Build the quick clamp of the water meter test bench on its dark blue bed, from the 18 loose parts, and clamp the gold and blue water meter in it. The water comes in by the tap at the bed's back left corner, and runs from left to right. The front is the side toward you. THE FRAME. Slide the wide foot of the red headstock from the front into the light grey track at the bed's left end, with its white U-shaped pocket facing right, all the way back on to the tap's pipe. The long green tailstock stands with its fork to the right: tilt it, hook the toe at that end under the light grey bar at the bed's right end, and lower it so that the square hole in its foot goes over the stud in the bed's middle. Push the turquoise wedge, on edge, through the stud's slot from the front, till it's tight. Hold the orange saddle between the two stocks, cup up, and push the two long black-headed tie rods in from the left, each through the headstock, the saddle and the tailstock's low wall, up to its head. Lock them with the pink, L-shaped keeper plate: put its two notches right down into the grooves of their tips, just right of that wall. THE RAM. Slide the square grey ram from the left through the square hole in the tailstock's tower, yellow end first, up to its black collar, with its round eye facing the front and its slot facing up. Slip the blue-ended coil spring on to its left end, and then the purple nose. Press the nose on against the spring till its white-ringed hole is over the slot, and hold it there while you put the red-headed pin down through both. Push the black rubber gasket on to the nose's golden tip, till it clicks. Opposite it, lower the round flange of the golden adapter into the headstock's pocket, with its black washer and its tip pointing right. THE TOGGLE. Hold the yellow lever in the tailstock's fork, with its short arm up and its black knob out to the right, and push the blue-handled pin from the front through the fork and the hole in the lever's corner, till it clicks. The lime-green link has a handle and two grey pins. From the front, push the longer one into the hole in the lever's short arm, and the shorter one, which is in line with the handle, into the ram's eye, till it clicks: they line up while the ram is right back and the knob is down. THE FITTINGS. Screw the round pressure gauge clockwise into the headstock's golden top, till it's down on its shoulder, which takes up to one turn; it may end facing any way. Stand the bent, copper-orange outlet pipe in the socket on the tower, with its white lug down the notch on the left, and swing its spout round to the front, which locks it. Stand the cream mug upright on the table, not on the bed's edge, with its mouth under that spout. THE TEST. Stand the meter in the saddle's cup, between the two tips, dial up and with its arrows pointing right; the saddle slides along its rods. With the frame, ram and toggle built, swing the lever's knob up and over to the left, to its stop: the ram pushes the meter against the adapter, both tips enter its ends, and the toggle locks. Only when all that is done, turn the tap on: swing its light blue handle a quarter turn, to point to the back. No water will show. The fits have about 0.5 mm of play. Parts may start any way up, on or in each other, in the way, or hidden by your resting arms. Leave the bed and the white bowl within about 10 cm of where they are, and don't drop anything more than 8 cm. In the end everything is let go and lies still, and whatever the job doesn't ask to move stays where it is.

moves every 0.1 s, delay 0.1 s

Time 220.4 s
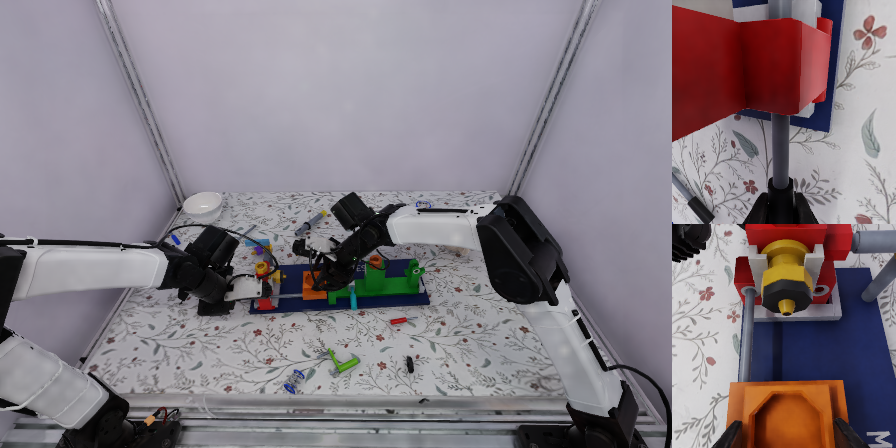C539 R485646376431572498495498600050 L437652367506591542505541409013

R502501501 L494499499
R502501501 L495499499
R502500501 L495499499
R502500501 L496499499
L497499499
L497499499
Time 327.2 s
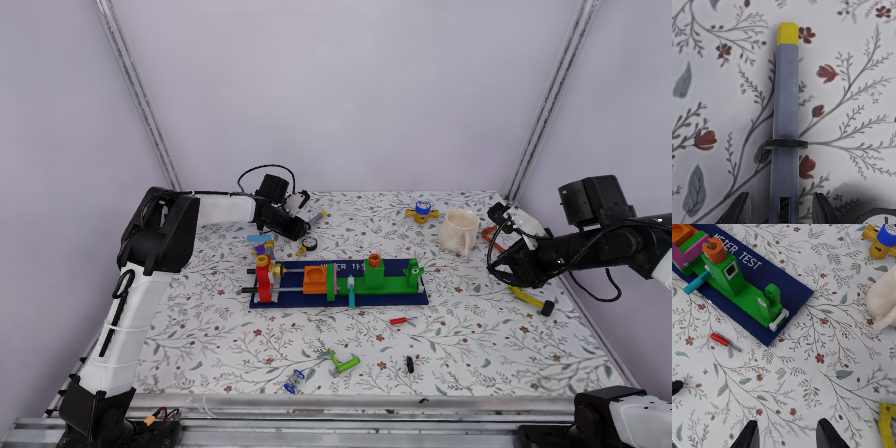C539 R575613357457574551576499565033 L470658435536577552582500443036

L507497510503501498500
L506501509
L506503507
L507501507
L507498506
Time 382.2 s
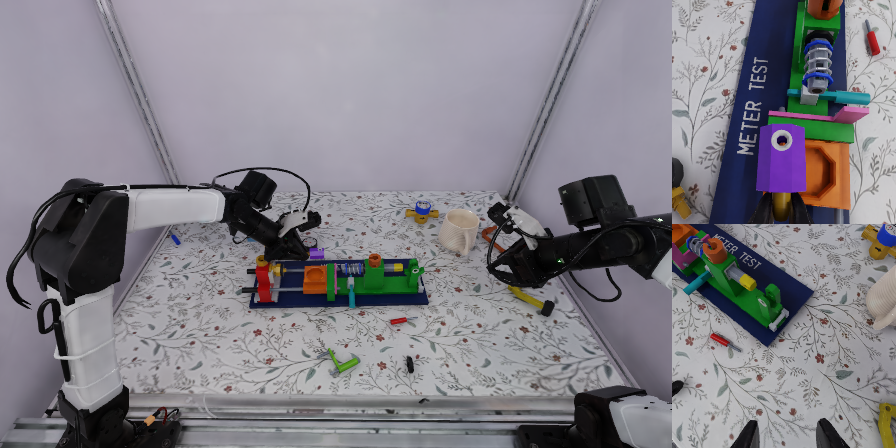C539 R575613357457574551576499565033 L481637385568573507510500400009

L513510492501505496493
L513511491500505496493
L511511491499504497493
L510510491499504497493
L509508491499504497493
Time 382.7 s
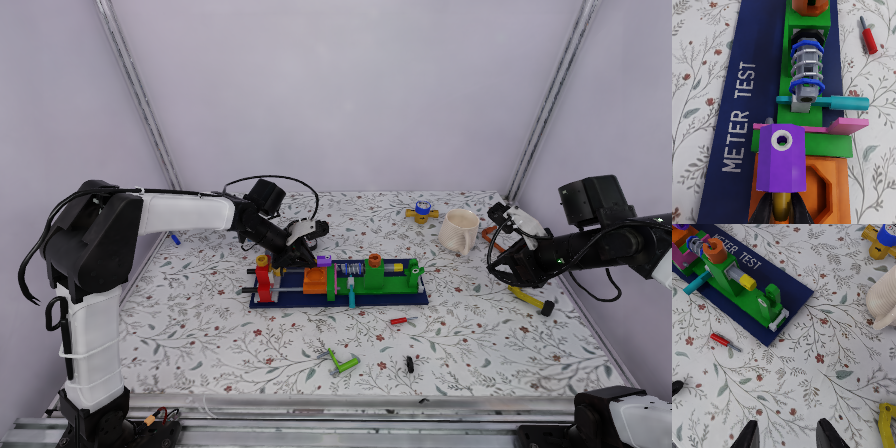C539 R575613357457574551576499565033 L485641384569572505506501400009

L508508492499503497493
L507508492498503498493
L507509491498503498493
L505507492498503498493
L504504494498502497493
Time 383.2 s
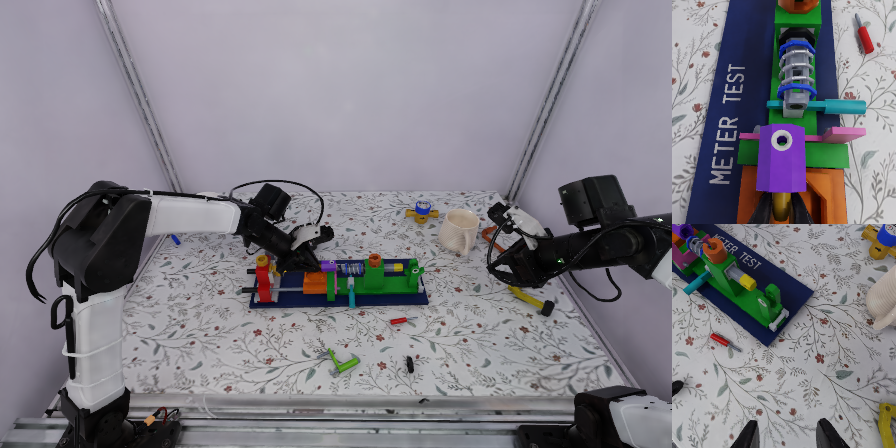C539 R575613357457574551576499565033 L488643382569572503504501400009

L502502495499502497493
L502502495499502497493
L502502495499502497493
L501502495498502498493
L501501495498502498493
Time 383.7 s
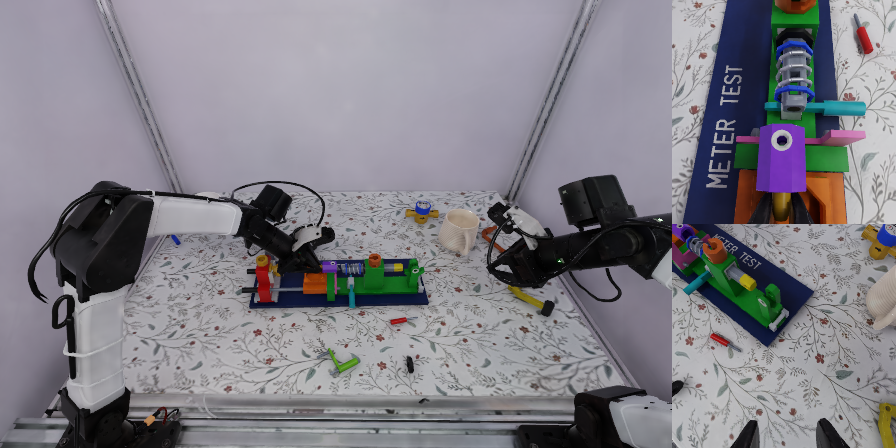C539 R575613357457574551576499565033 L488644382569572503503501400009

L501500497
L501500497
hold
hold
hold
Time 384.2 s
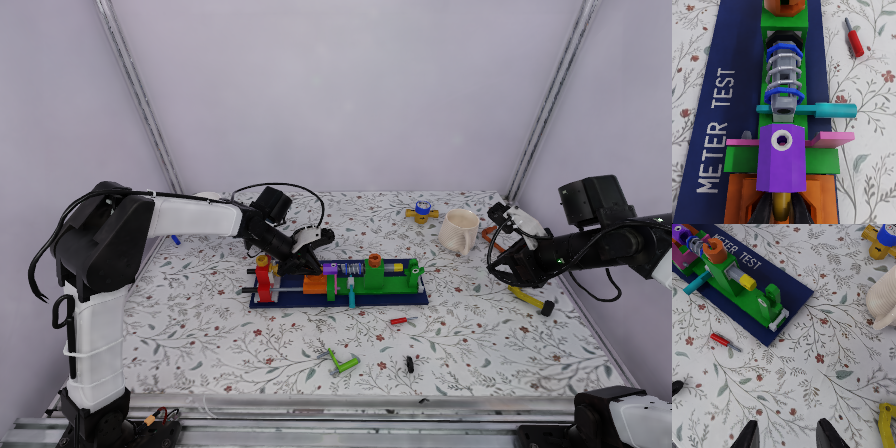C539 R575613357457574551576499565033 L489644381571571500502499400009

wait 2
L503500501
L505499502
L506499502
L507497502
L506496503
L506496503
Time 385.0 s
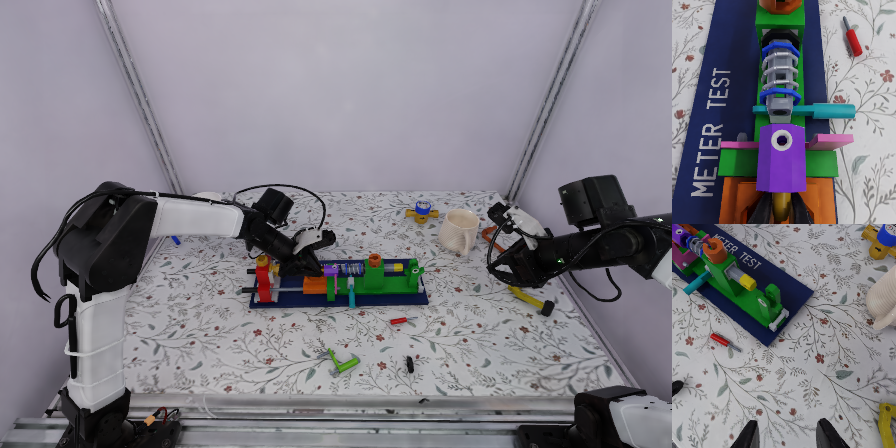C539 R575613357457574551576499565033 L489645380571571499501498400009

L505496504
L504495505
L503494506
L503494506
L503494505
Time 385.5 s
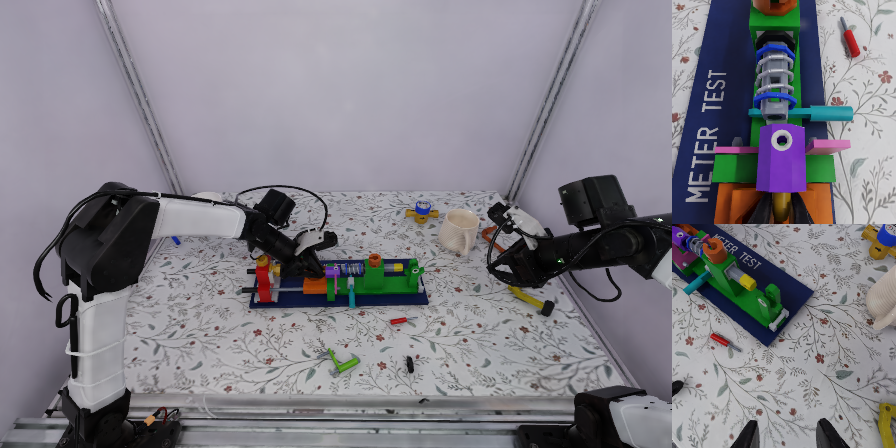C539 R575613357457574551576499565033 L490645380571571499500498400009

L501497504
L500499503
L499501502
L499501501
hold
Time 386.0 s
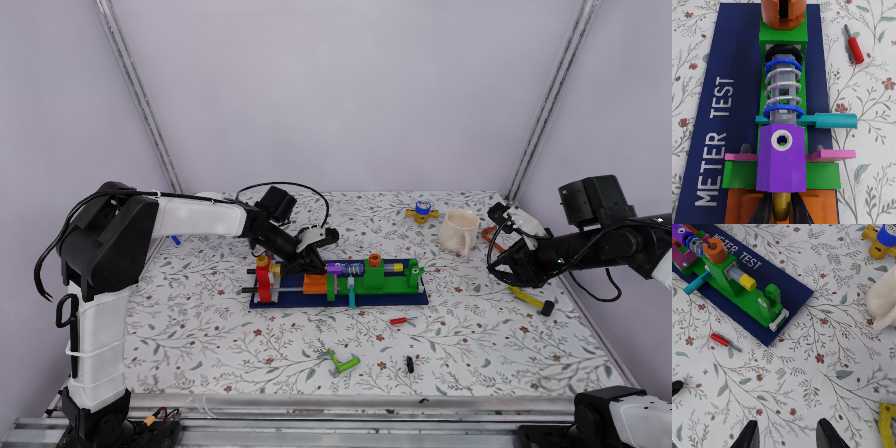C539 R575613357457574551576499565033 L491643381571570500501499400009

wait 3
L501500500
L502499501
L502500501
L503500500
L502501498
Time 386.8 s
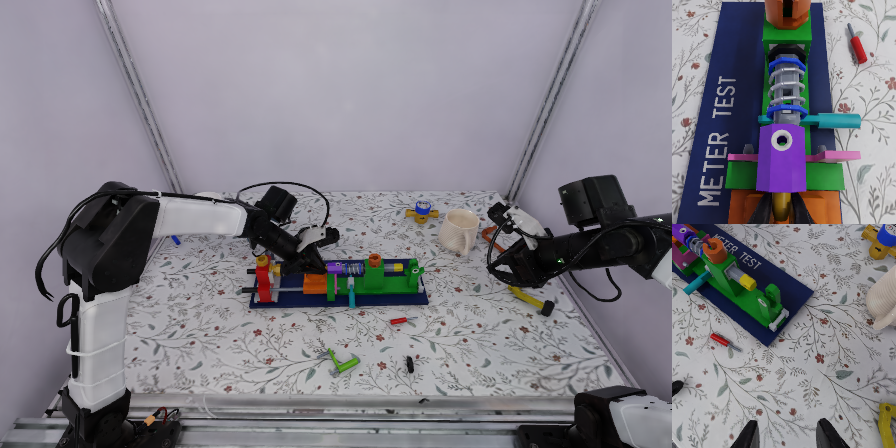C539 R575613357457574551576499565033 L491644381571571501502499400009

L502500498
L502500499
L502500500
L502500500
L503500500
L502500500
L502499501
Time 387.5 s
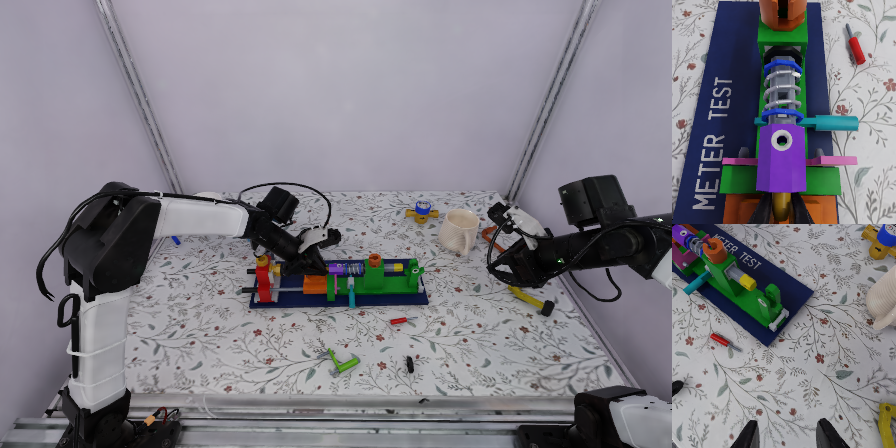C539 R575613357457574551576499565033 L492644380570571500502499400009

L501499501
L501499501
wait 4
R496505499499497495500 L504498501502500498493
R492511498497493489500 L508497501502500496493
R485516499495488484500 L510497501502500496493
R479518499494484481500 L511498500501501497493
R478515500495483479500 L512498500501501497493
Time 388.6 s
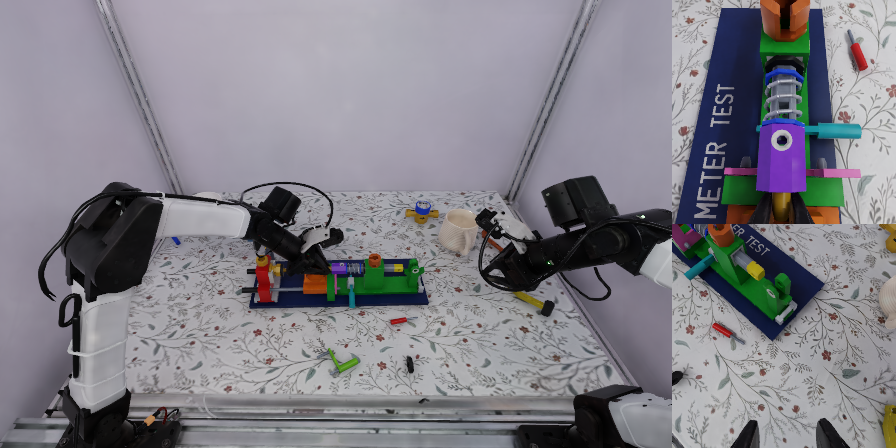C539 R572616356459580545571497571033 L494644381571570501502500400009

R479514500496482479500 L513497499
R480514500496482478500 L512496500
R481516500496482478500 L513496500
R482517499495482477500 L512496500501501498493
R482517498495481477500 L510496500
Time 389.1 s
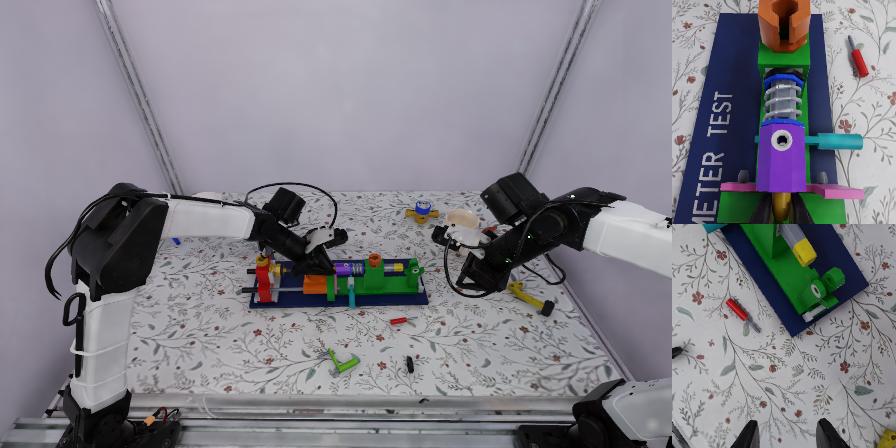C539 R560623356470591530550489586033 L496644381572570501502499400009

R483517499495481477500 L509496500502501498493
R482517499495481478500 L508496500502501498493
R483517498495480478500 L508496500502501497493
R483517497494480477500 L508496500502501497493
R484518497494480477500 L508496500502501498493
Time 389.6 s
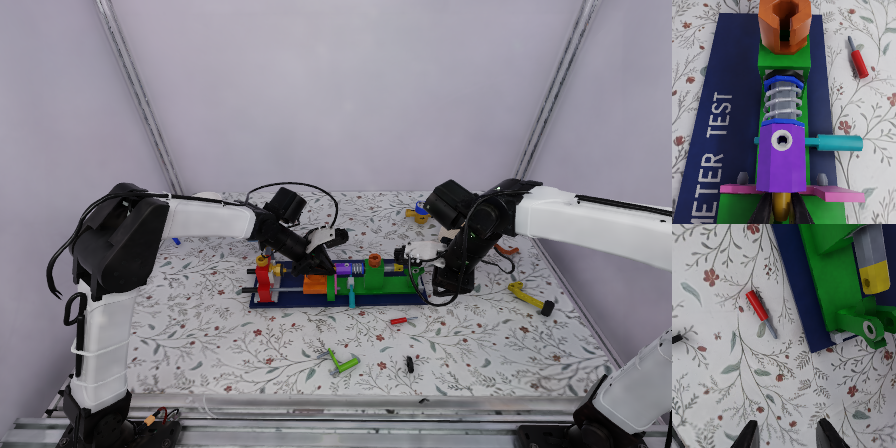C539 R550630357486597517526486596033 L497644381572570501502499400009

R484518497494480477500 L508496500502501498493
R485520496494480476500 L506496500502501498493
R486520495493480476500 L505496500502501498493
R487520496494481478500 L504496500
R491519496494483480500 L503496500
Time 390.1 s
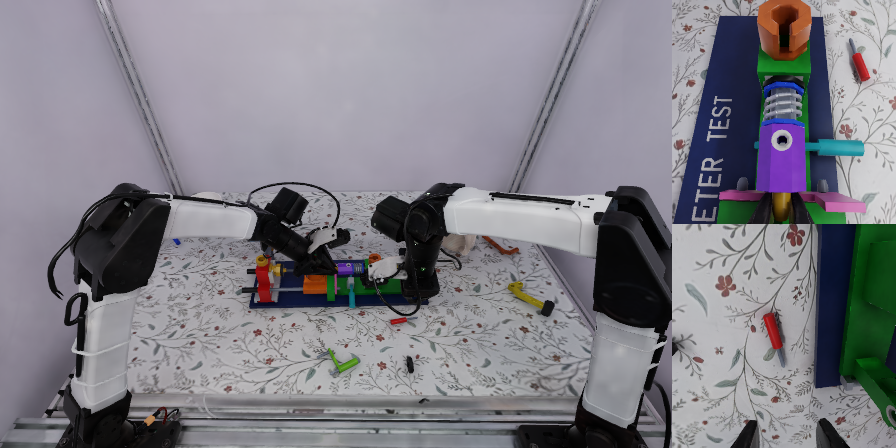C539 R538639358505599510500490599033 L498644381572570501502500400009

R497514496495487483500 L503496500
R500511496496489486500 L503497500
R502508497497491488500 L503497500
R503507497498492490500 L502497500
R503507497498493491500 L502497500
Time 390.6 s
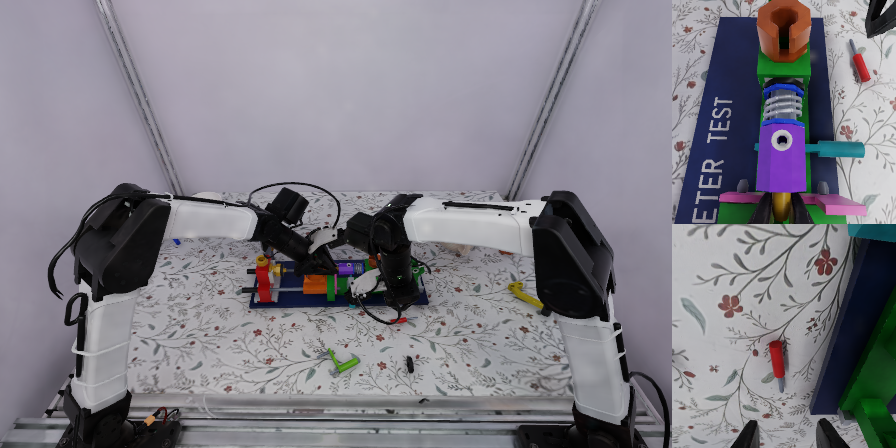C539 R533645358516598508486494599033 L498644381572570502502500400009

R504507496498494491500 L502497500
R505507496498495492500 L502497500
R506507496498496492500 L501497500
R506508495497496492500 L501497500
R506506496498496493500 L501497500
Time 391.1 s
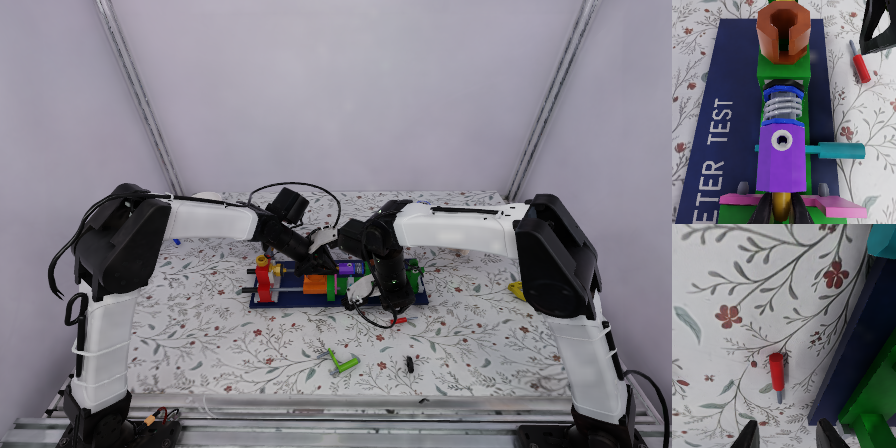C539 R532648358519598507483496598033 L498644381572569502502501400009

R506504496498496493500 L501497500
R506500496499496494500 L501498500
R506499496499497494500 L501498500
R506499496499497495500 L500498500
R506499496499497495500 L500498500
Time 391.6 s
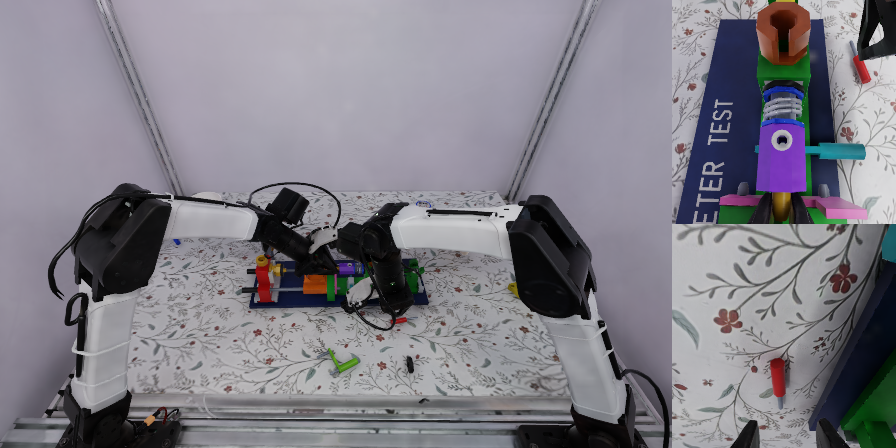C539 R532650358520598507482497598033 L498644381572569502502501400009

R506499496498497495500 L500498500
R506500497499498496500 L500498500
R504500498499499497500 L500498500
R503500499 L500498499
R502500499 L500498499
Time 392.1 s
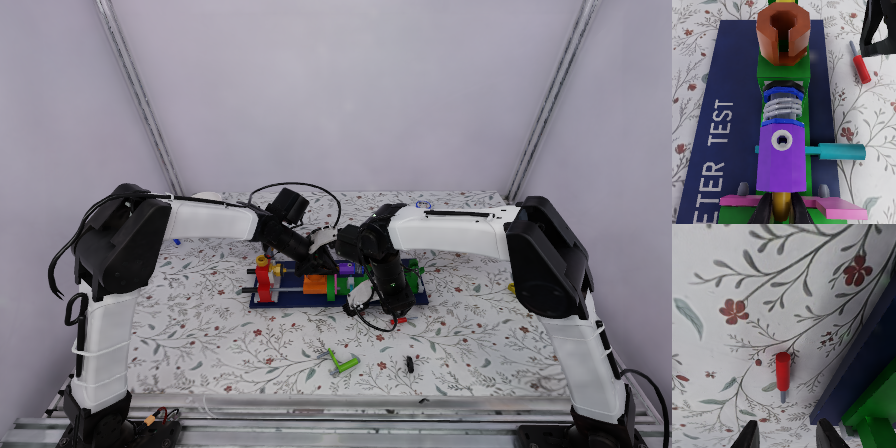C539 R533649357524597507479498598033 L498644381572569502502501400009

L500498500
L500498500
L500498499
R499509502501501502500 L500498499
R498516504501502503500
R499517504501502503500
R501520503500503502500 L500498500
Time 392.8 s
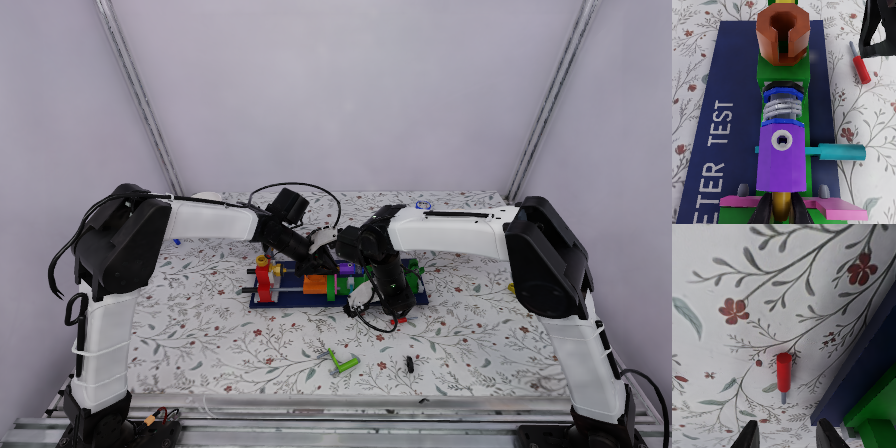C539 R533651357524597507479498598033 L499644381572569502502501400009

R502521502
R503521501499502501500
R504517500
R503515501
R503514502
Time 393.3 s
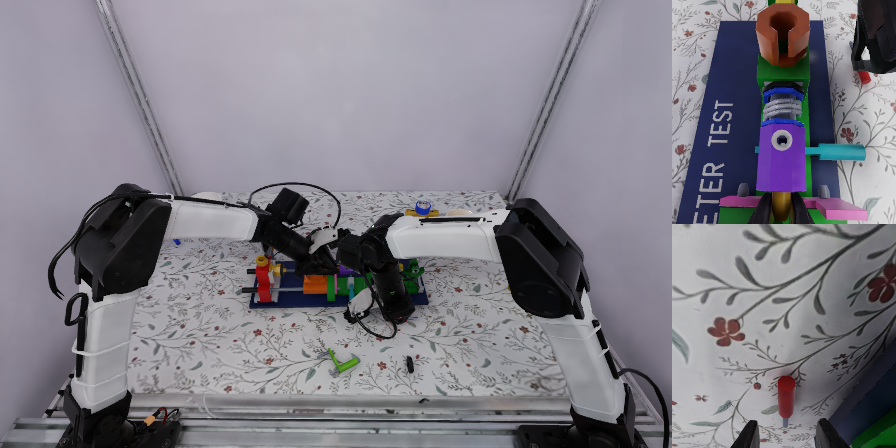C539 R534656357525597507479499598033 L499644381572569502502501400009

R503513502
R504514502499502500500
R506514501
R506514500
R506511500
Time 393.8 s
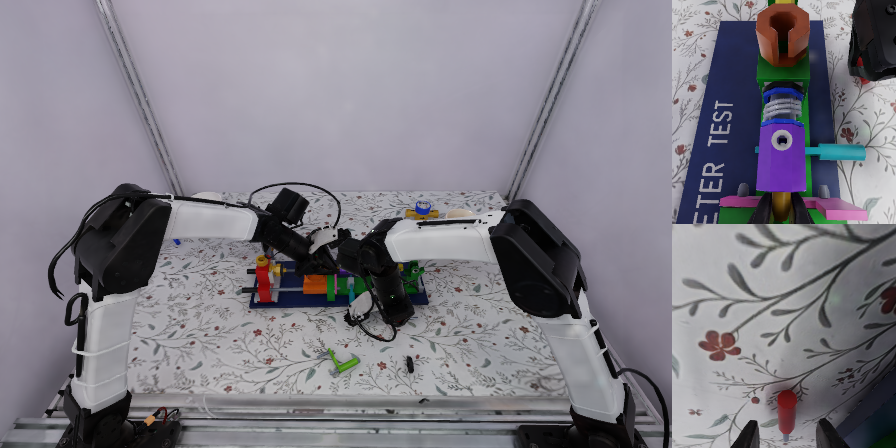C539 R534658357525597506479499598033 L499644381572569502502501400009

R505508501
R504507502
R504506502
R504506502
R504506502
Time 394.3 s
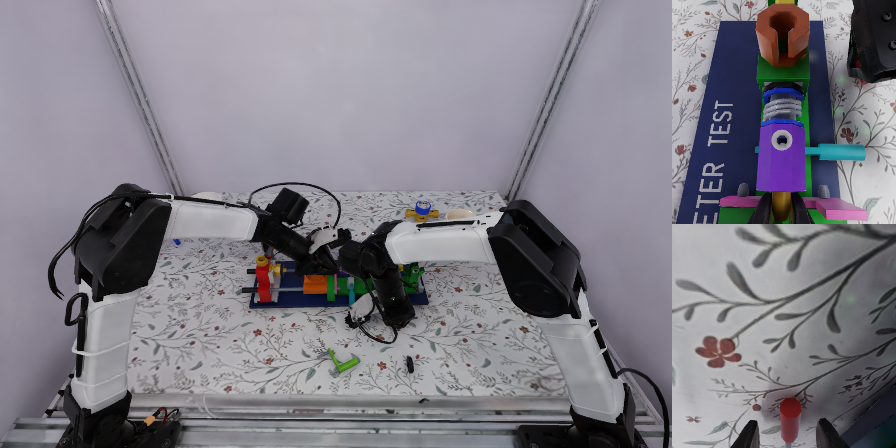C539 R534660357525597506479499598033 L499644381572569502502501400009

R503504501
R501502501
hold
hold
hold
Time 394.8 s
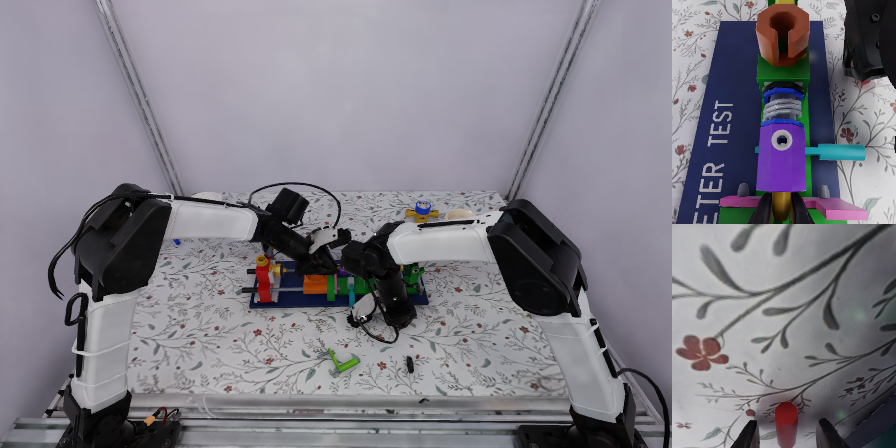C539 R535661358525597506481499598033 L499644381573569502502501400009

hold
R500500499500500500468
R500501500500500500468
R500500500500500500482
R500500501500500500491
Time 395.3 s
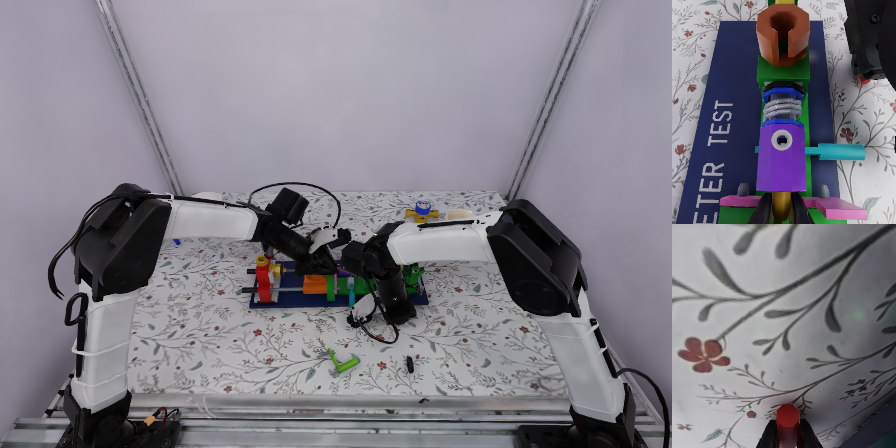C539 R535661357525597506481499598010 L499644381572569502502501400009

R500500501500500500491
R500500501500500500491
R495489503502504505491
R490477505504507510491
R486468508507511516491
R482458512510513520491
R480452514512514523491
R479452515513515525491
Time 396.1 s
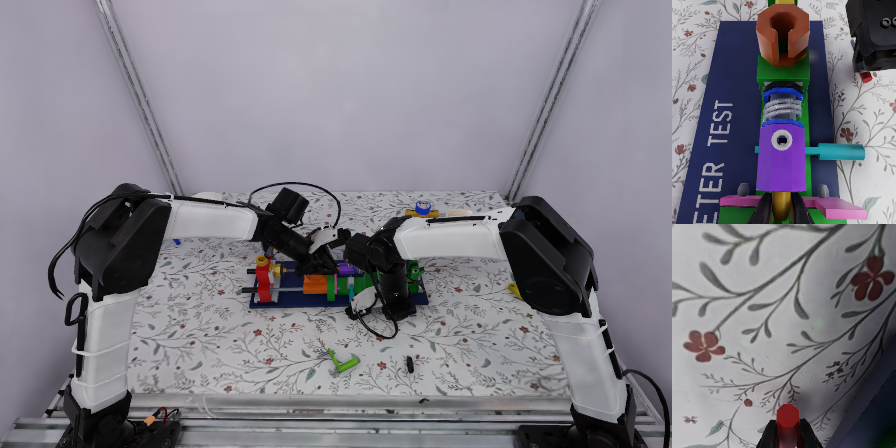C539 R533657359516598507488495599010 L498644381572569502502501400009

R480457514513515525491
R480461514512516525491
R478461516513516526491
R476460518513516527491
R476459519514517528491
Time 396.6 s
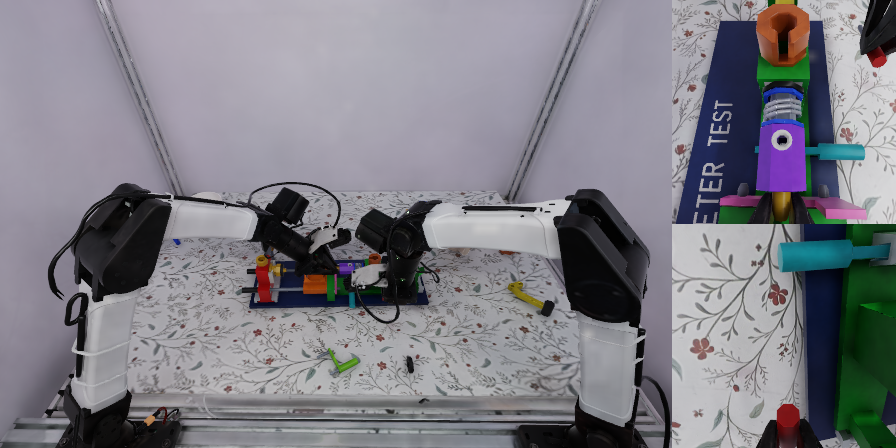C539 R529646362495598518506483598010 L499644381572569502502501400009

R476458519515517528491
R475458519515517528491
R475457519515516529491
R475457520515515528491
R475457519514514527491
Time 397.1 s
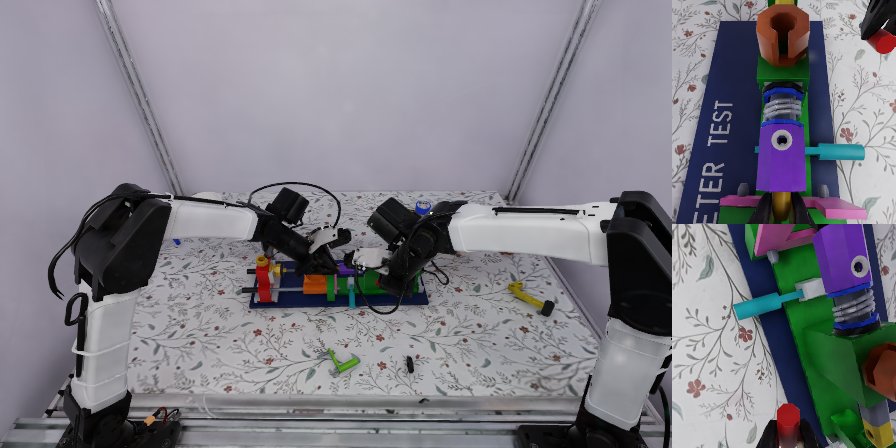C539 R525638366477592532528475593010 L499644381572569502502501400009

R476457519514514527491
R477457518514514526491
R478457516514513526491
R478456517514513526491
R479454518515513526491
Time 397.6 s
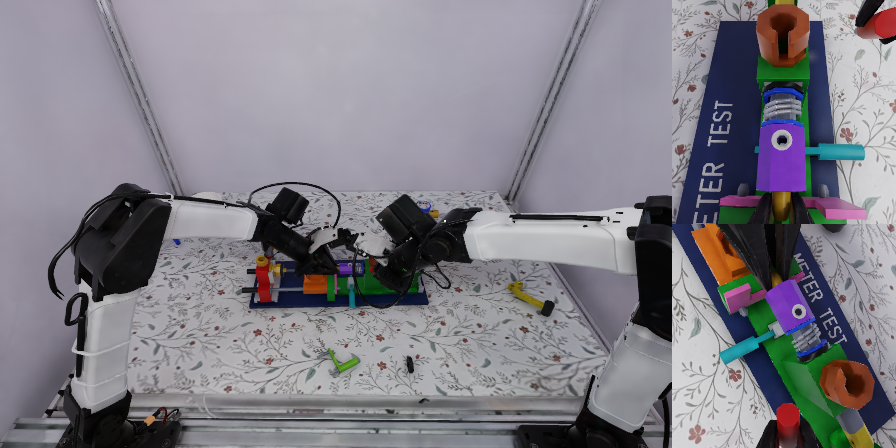C539 R521633370464582544546474585010 L499644381572569502502501400009

R479454517515513526491
R480453516515513525491
R481452516515513525491
R482451516515513525491
R483451515515513525491
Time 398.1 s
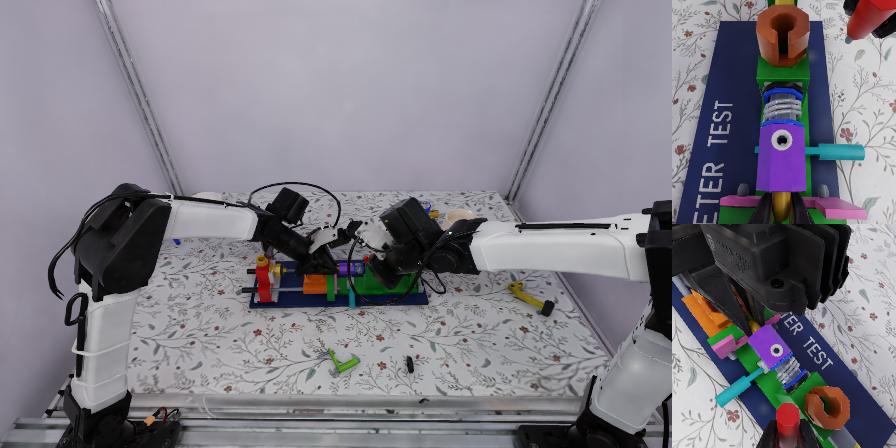C539 R517628373456570556561477576010 L499644381572569502502501400009

R483450515515514526491
R484449515516514527491
R483446515516515529491
R484445516517516531491
R483446515517515530491
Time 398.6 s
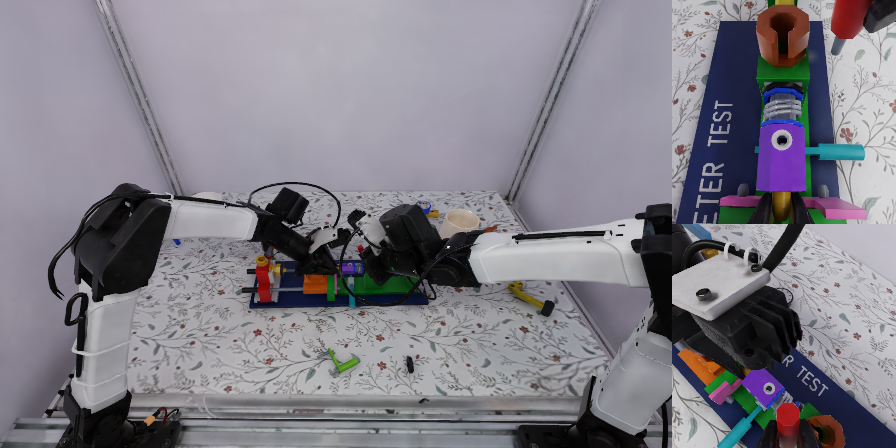C539 R513623377453555569574482565010 L499644381573569502502501400009

R483451513516515529491
R491449509513512525491
R500449506510509521491
R522441500509507517491
R540429494509505516491
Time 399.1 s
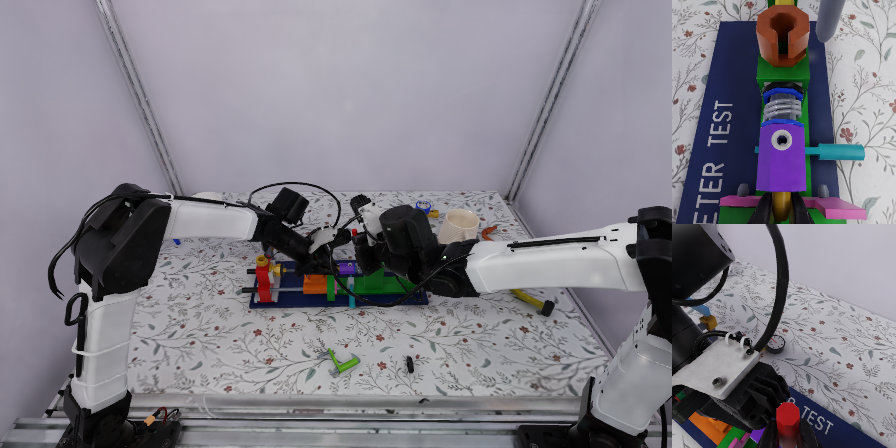C539 R510614379452538579583491555010 L499644381573569502502501400009

R535431493509504515491
R532443496508505514491
R524469497506504510491
R505502500502503506491
R490511504503502506491
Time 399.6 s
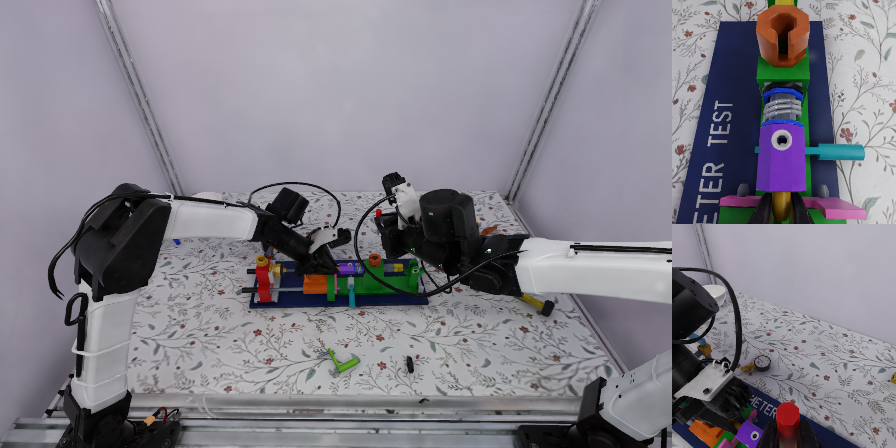C539 R521601377453529583586494551010 L499644381573569502502501400009

R474508508505501509491
R475503508505502509491
R474505506505502509491
R474500506506502511491
R473499508507502512491
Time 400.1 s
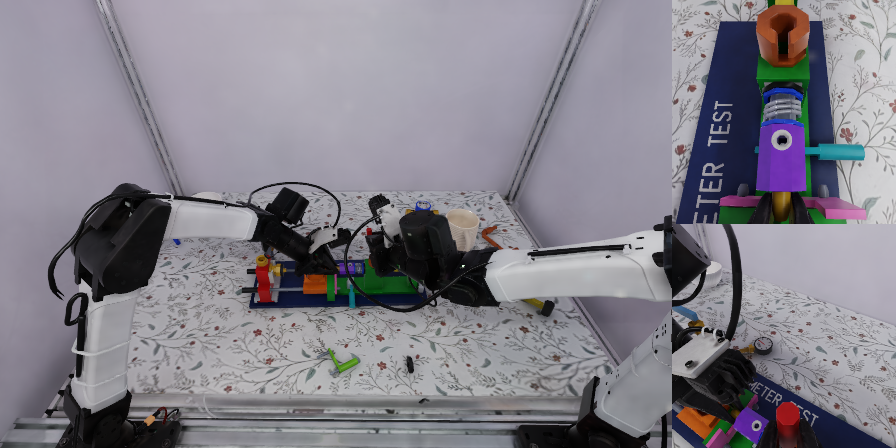C539 R516614378453533582586493551010 L499644381573569502502501400009

R478494507506502511491
R486482506506502511491
R491469505507502512491
R492465505508503512491
R493467504507503512491
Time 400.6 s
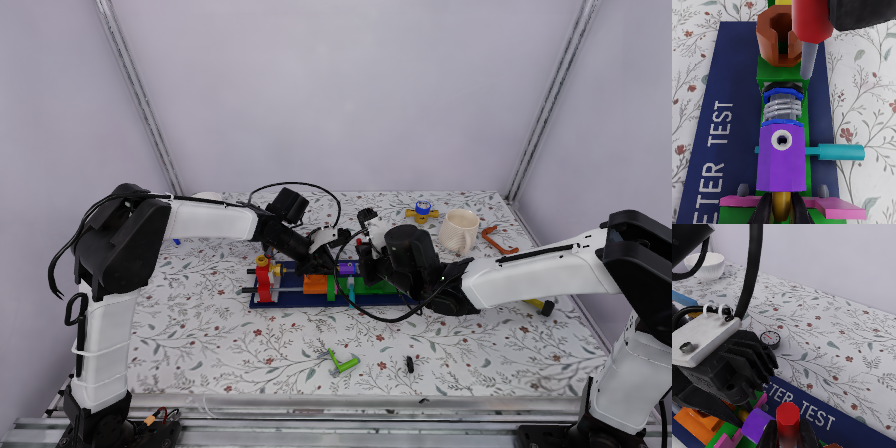C539 R512621379453533582585493552010 L499644381573569502502501400009

R493469504506503511491
R493472503506502510491
R495476503505501508491
R497484502503500505491
R499492501
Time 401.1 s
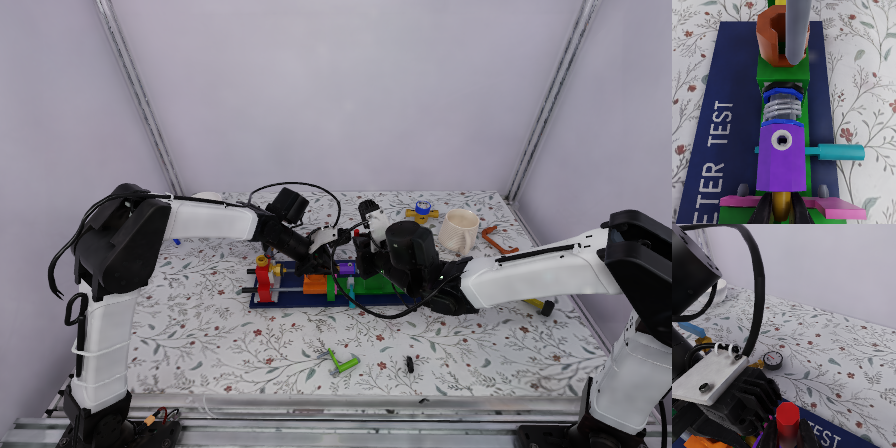C539 R510615380452525584587498550010 L499644381573569502502501400009

R500496500
hold
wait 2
R502501500501500500491
R503503501501500501491
R502510501
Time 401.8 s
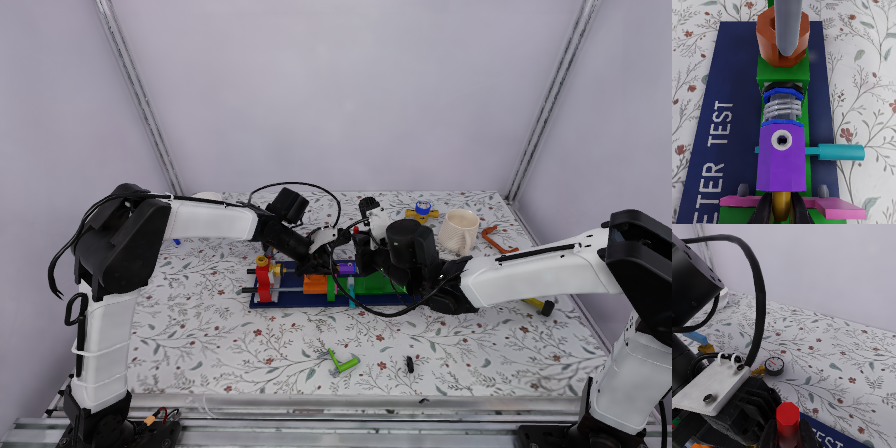C539 R510613381452523585587499550010 L499644381573569502502501400009

R502519500
R500528498
R499537498498499496491
R498542498496499494491
R499541498496499494491
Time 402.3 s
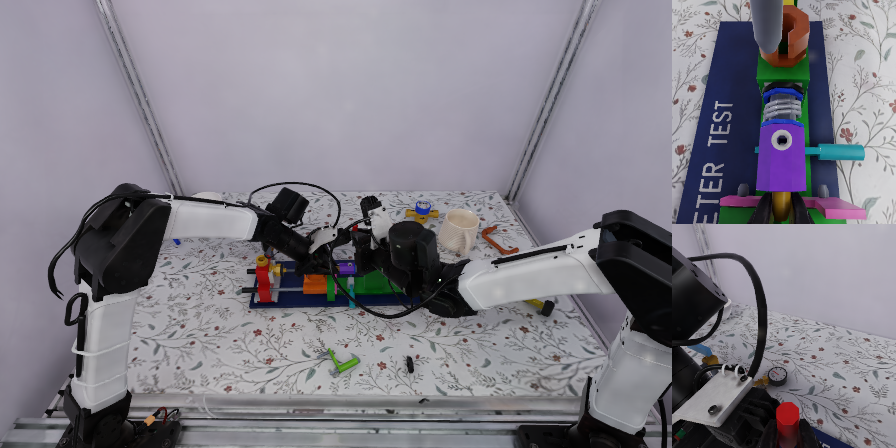C539 R509612381451517586587502549010 L498644381573569502502501400009

R499540497495498493491
R497540496495498493491
R495541496494497493491
R494540495494496493491
R493537495494495493491
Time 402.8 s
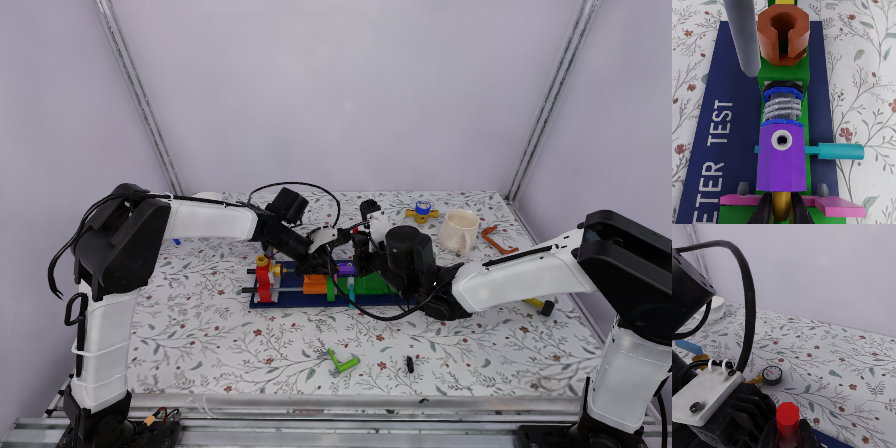C539 R509615383454517587588501547010 L498644381573569501502500400009

R491534494495495494491
R491532494495495494491
R492532494495495494491
R492529494495494494491
R493525494496495495491
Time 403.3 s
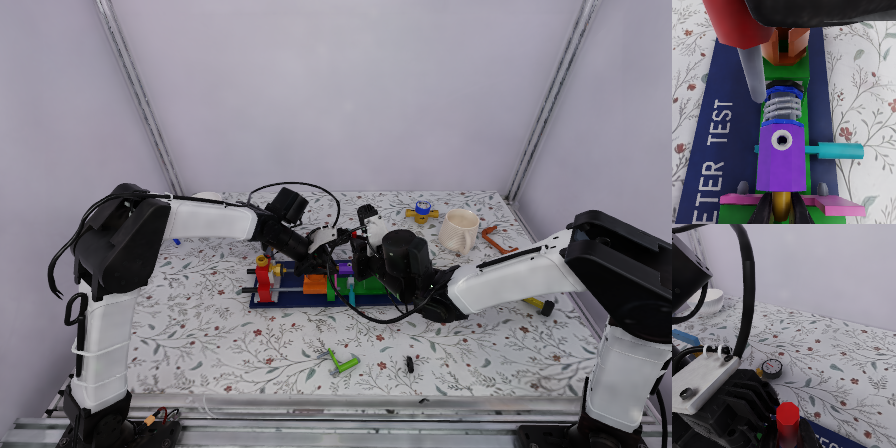C539 R508618383453519586588500547010 L498644381573569501502500400009

R495523495496496495491
R495523495496496495491
R495521495496496496491
R496519495497496496491
R496515495497497497491
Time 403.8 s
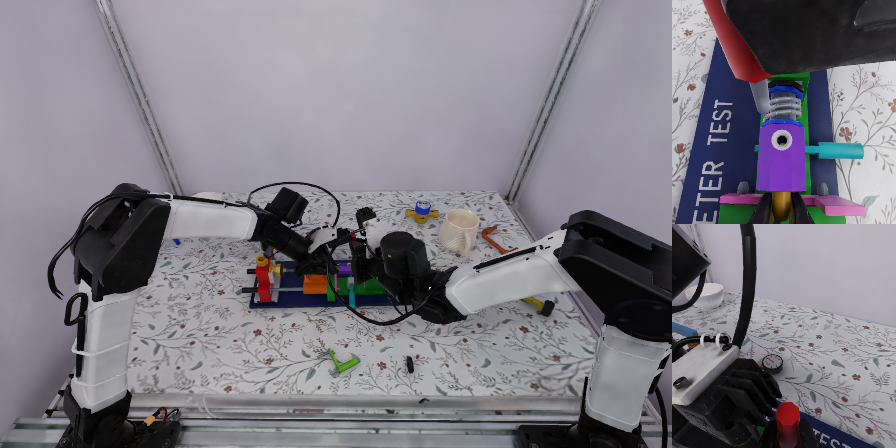C539 R507621382452522585587500549010 L498644381573569501502500400009

R501508497
R505500501
R506498502
R506498502
R506498502
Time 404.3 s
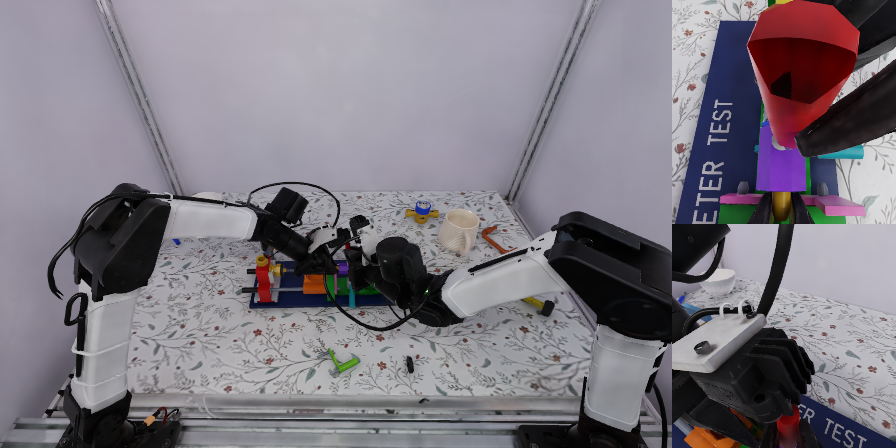C539 R505625380449525582585499553010 L498644381573569501502500400009

R505497502
R504496502
R503495502
R502495502
R501495501
